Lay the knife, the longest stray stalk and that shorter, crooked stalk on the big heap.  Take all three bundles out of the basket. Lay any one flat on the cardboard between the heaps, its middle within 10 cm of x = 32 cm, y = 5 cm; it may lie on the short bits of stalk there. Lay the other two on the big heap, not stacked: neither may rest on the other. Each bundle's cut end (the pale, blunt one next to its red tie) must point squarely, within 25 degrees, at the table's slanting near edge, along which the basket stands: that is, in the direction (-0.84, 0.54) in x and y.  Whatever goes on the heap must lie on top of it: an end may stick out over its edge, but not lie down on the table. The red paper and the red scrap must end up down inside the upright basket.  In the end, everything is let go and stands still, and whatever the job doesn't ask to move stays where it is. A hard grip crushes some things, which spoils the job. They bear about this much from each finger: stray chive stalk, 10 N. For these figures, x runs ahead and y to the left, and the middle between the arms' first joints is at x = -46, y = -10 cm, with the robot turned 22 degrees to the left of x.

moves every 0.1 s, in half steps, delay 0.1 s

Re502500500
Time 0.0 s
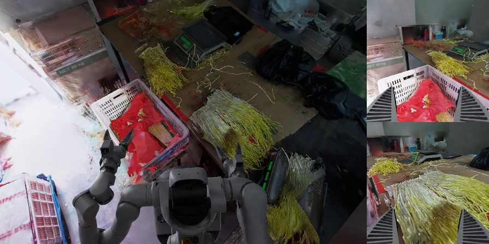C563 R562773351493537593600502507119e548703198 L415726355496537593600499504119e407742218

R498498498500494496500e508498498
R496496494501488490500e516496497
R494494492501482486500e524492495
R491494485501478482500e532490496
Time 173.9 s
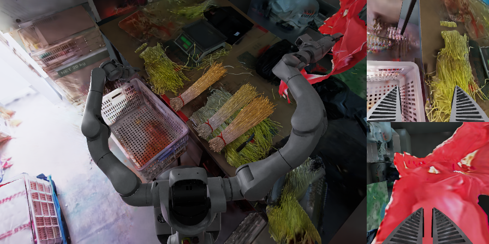C563 R685660446584504555505400499015e610656322 L411754468511580559572453550100e399683336

L279508441499454482500e441510441
L292510422499456484500e449508441
L266498395503448478500e444506423
L311502415501460486500e459504442
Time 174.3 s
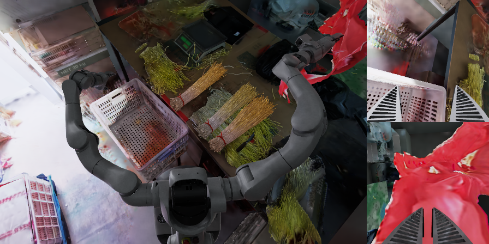C563 R685660446584504555505400499015e610656322 L368753455504578562545443569100e387684324

L333498408503464488500e467502444
L322496386505460484500e464502432
L297492364505452484500e464500422
L340492381505462488500e474498434
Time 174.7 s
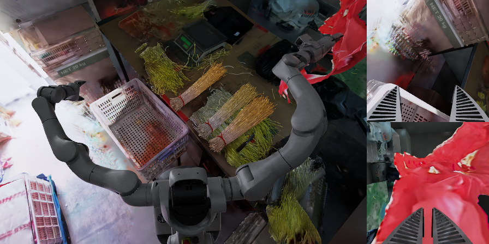C563 R685660446584504555505400499015e610656322 L331752435494576564518437576100e380685311

L387492407504472492500e481498449
L431494442502482496500e488498465
L469498474500492498500e495500484
L492502494
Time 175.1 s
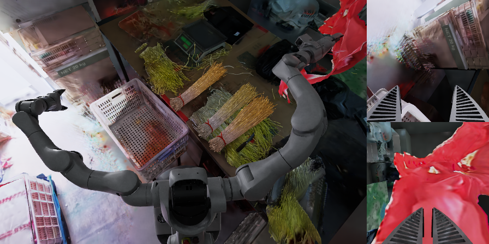C563 R685660446584504555505400499015e610656322 L311749420487575565502435576100e376684303

L500508496
L500508496e496500492
L498504496
hold
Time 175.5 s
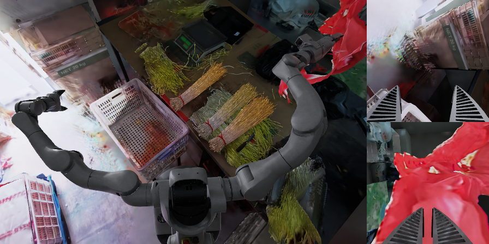C563 R685660446584504555505400499015e610656322 L311750419487576564502435576100e376684303

hold
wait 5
R487502509500496500500e500500500
R448510541502488504500e492496508
R389520584506476508500e479494521
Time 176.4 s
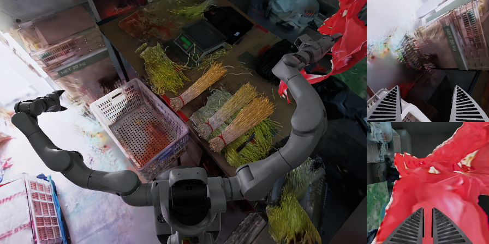C563 R684661447583504556506400499015e609655323 L311750419487576564501435576100e376684303

R321534624505464514500e466492536
R257554646505454520500e455494546
R199570651507446526500e445496555
R303550591503466516500e464500534
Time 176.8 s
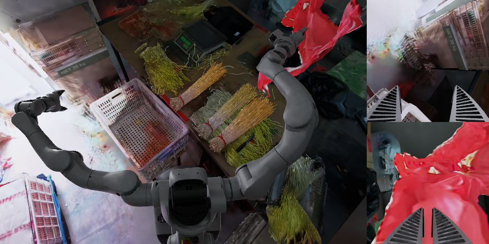C563 R645668471565511576519402497015e603654329 L311750419487576564501435576100e376684303

R271562577501464520500e458504540
R163592581500450536500e437508553
R242570557501460524500e452506539
R230584527496462528500e446512541
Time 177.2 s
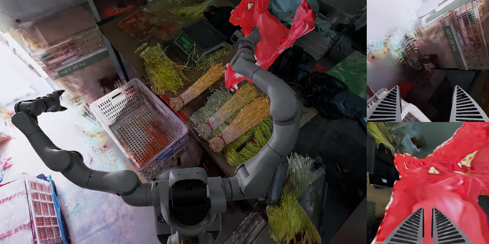C563 R592681487537519591537407504015e592655338 L311750419487576564501435576100e376684303

R127610501493452548500e423520554
R214582494494464534500e442516541
R226590458488468535500e438524539
R145606410481462553500e419534546
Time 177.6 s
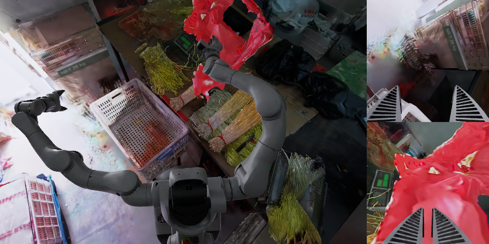C563 R535698488508528596557420519015e581658345 L311750419487576564501435576100e376684303

R234580425486470537500e440526533
R263586398480476537500e438532529
R208590345469476554500e420542530
R283568377478480537500e441532521
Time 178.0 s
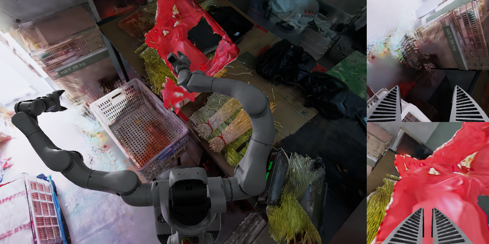C563 R478713468478538590574446541015e568663352 L311750419487576564501435576101e376684303

R319566368474484533500e443536517
R290564320461486544500e429544516
R346548363472488530500e447534511
R379548369471494524500e450534507
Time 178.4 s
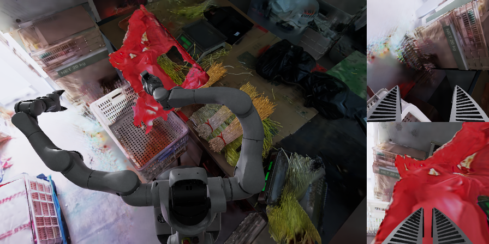C563 R437725439457546578579477557015e555670355 L311750419487576564501435576101e376684303

R367544336460496530500e442538505
R359544310456492532500e438542502
R401536342463496522500e450536499
R432524384471498514500e462528498
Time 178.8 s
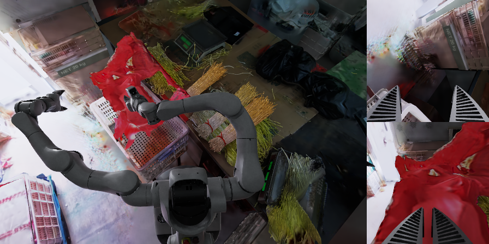C563 R413733408445555563578508561015e545677356 L311750419487576564501435576101e376684303

R460514430483498509500e478518499
R484508469492500504500e492508500
R497502490
hold
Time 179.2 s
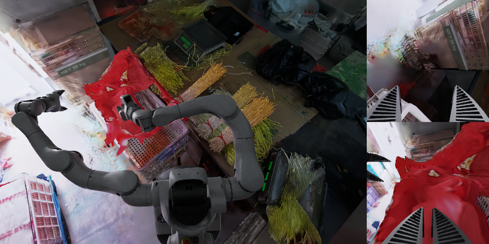C563 R406736396442558557577518561015e541680356 L311750419487576564501435576101e376684303

hold
hold
R496504500e500510502
R494522506500498502500e500534506
R489550511502496502500e501566510
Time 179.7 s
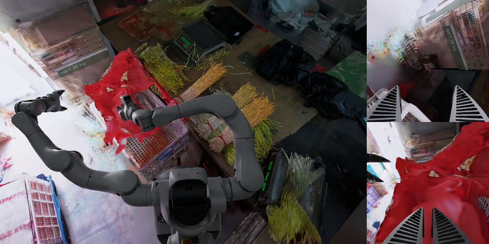C563 R406736396442558557577519561015e540683356 L311750419487576564501435576101e376684303

R489580515502498504500e501598510
R491602514500498504500e502624504
R494622508498500504500e502642494
R498638502498500502500e503652480
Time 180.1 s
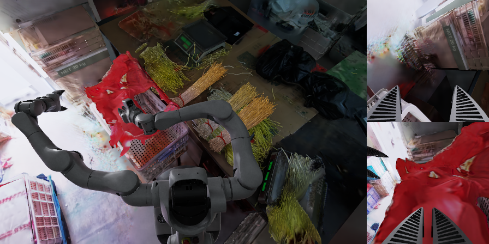C563 R403750400439554557576519563015e540701357 L311750419487576564501435576101e376684303

R502646492498502502500e504652466
R509646482498504500500e505644454
R511636475498504500500e505628446
R514618469e507606446
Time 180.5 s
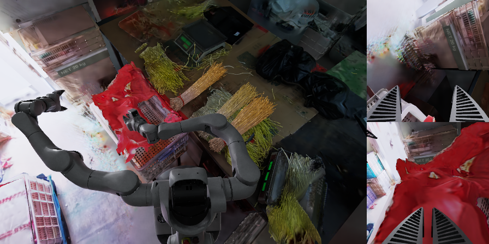C563 R404775400439552559576519562015e541728351 L311750419487576564501435576101e376684303

R514594471498502498500e507580454
R509562480e502548470
R505528490e499520486
R500506496
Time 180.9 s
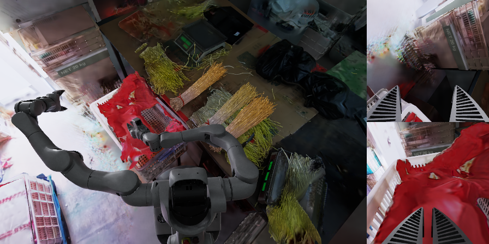C563 R406790396440553560577519561015e542742343 L311750419487576564501435576101e376684303

hold
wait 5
R498522500498500498500e494502496
R496580498490498491500e483508489
R500644492483494483500e471514480
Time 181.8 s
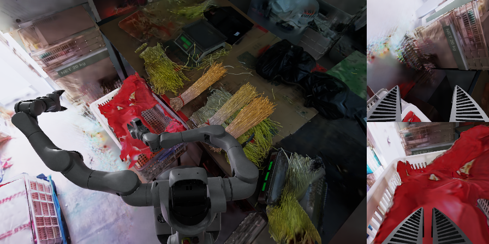C563 R405793396440554559577519561015e541743342 L311750419487576564501435576101e376684303

R509672486477494481500e467516476
R515654487479496485500e467514476
R512600493487498489500e477510483
R506544496494500496500e488504491
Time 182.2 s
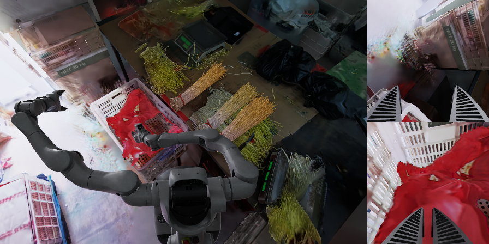C563 R407822394445567549577519561015e536745339 L311750419487576564501435576101e376684303

R500514494
R500506496
R500504498
R502504498
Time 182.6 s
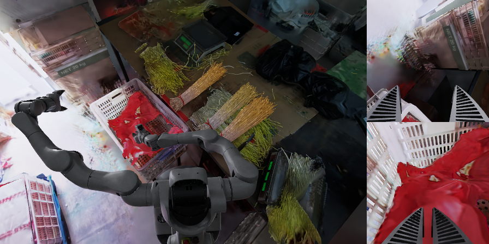C563 R407825394446569548577519561015e534746338 L311750419487576564501435576101e376684303

R502504498
hold
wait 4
R500506500500498498500e494498498
R498526502498498496500e482500493
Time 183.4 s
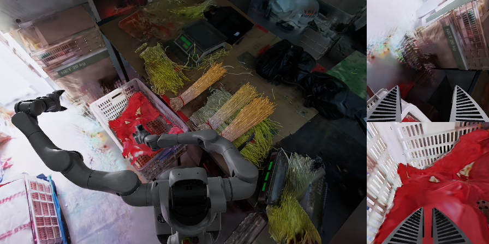C563 R407825394446569548577519561015e534746337 L311750419487576564501435576101e376684303

R496548502494498492500e467500482
R494562498492496492500e455500473
R494566496490496491500e450500469
R498564498490498491500e446498463
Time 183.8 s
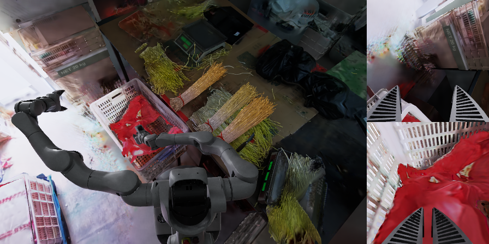C563 R406835394448573544577518561015e528746334 L311750419487576564501435576101e376684303

R500552498492498492500e446498461
R500538496492498494500e454496463
R500526496492500496500e464496472
R500512496e479498481
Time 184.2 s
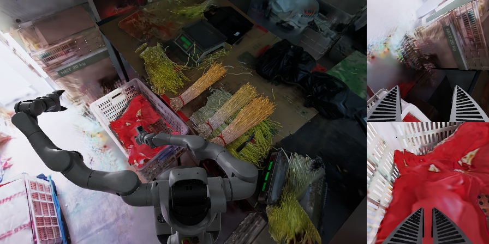C563 R406844395450577539577519561015e519746328 L311750419487576564501435576101e376684303

R500506496e492500494
R500504496
hold
hold
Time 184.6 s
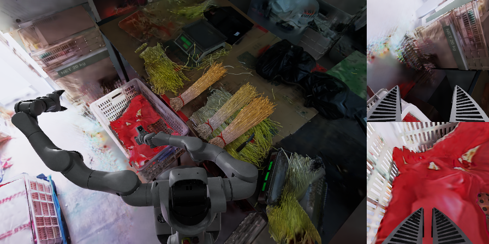C563 R406845395451578539577519560015e517745325 L311750419487576564501435576101e376684303

hold
Re504498506
Re506498508
Re506498508
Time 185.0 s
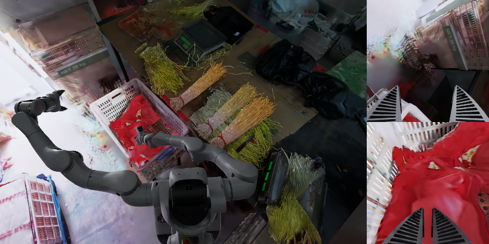C563 R406845394451578538577519560015e516746325 L311750419487576564501435576101e376684303

R500500500500500500540
R500500500500500500540
R502500500500500500523
hold
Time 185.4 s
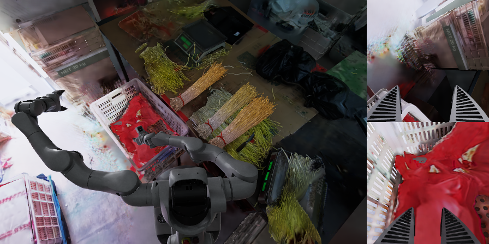C563 R406845394451578538577519561052e516746324 L311750419487576564501435576101e376684303

hold
hold
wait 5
R500490506e502496506
R499468518498502502500e509486523
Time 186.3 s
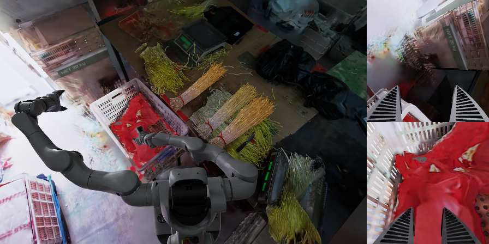C563 R407845394451578538577519560054e517745326 L311750419487575564501435576101e376684303

R502442530496506502500e517472545
R504408540494508502500e526456564
R506376542496506500500e536438576
R512350535496504500500e543424583
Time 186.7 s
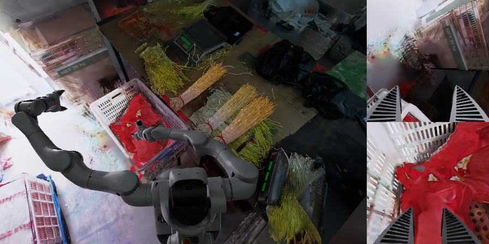C563 R407832399452579537580522556054e521739334 L311750419487575564501435576101e376684303

R517332523496500500500e549412583
R524324507498496498500e552402575
R531324492500492496500e550396565
R535336478502490494500e549400551
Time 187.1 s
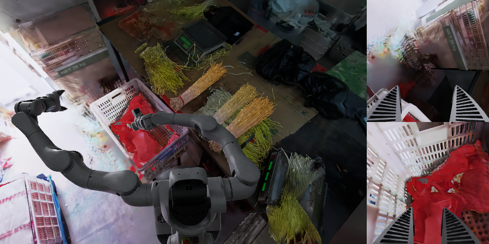C563 R410800400452581534580524555054e530723349 L311750419487575564501435576101e376684303

R538362474504490492500e542412536
R533396476506492494500e533430524
R523436483504494496500e523456513
R510472495e510480507
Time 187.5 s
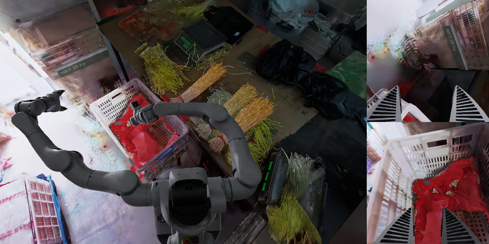C563 R416775395454582533577519560054e537707356 L311750419487575564501435576101e376684303

R504494498
R502502496
R502504496
R500504496
R500504496
R500504496
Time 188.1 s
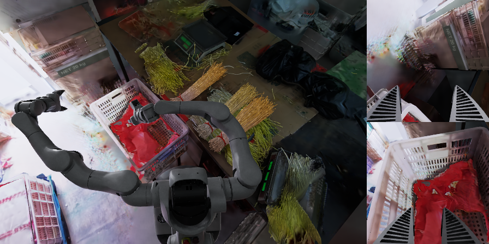C563 R417773395454582534577519561054e538705356 L311750419487575564501435576101e376684303

R500502498
hold
hold
hold
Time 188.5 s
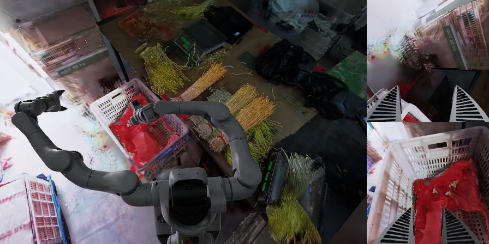C563 R417773395454582533577519561054e538705356 L311750419487575564501435576101e376684303

hold
hold
hold
hold
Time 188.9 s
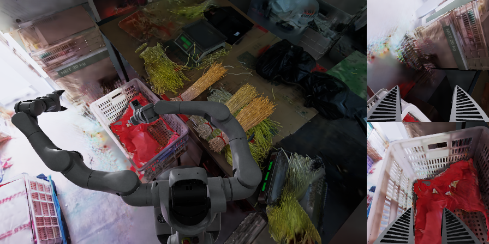C563 R417773395454582533577519561054e538705356 L311750419487575564501435576101e376684303

hold
hold
hold
hold
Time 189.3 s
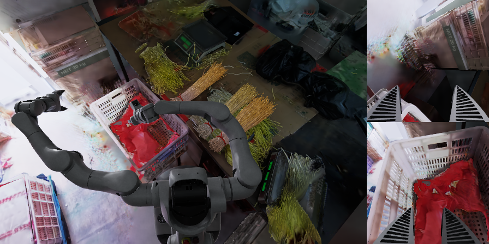C563 R417773395454582533577519561054e538705356 L311750419487575564501435576101e376684303

done
